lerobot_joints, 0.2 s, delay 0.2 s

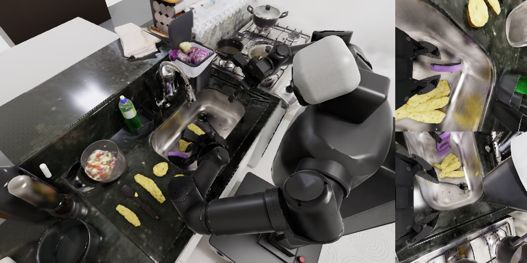R joints -33 -74 41 -131 -139 23 -80, 385 -282 62, 33 -9 -94, -27 -96 0, 92. L joints 121 151 77 -101 109 -27 79, 462 83 -93, 57 19 -80, 37 -93 4, 51. Camera 125 451 822, 33 -48 -81, -83 -56 -1
{"right_j1.pos": -32.7, "right_j2.pos": -74.0, "right_j3.pos": 40.9, "right_j4.pos": -130.5, "right_j5.pos": -139.0, "right_j6.pos": 22.9, "right_j7.pos": -79.7, "right_grip.pos": 99, "left_j1.pos": 121.2, "left_j2.pos": 150.8, "left_j3.pos": 76.7, "left_j4.pos": -101.1, "left_j5.pos": 109.3, "left_j6.pos": -26.6, "left_j7.pos": 79.4, "left_grip.pos": 55}

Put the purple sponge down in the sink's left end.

{"right_j1.pos": -32.7, "right_j2.pos": -74.0, "right_j3.pos": 40.9, "right_j4.pos": -130.5, "right_j5.pos": -139.0, "right_j6.pos": 22.9, "right_j7.pos": -79.7, "right_grip.pos": 100, "left_j1.pos": 119.3, "left_j2.pos": 149.6, "left_j3.pos": 77.6, "left_j4.pos": -104.2, "left_j5.pos": 109.8, "left_j6.pos": -26.0, "left_j7.pos": 81.2, "left_grip.pos": 99}
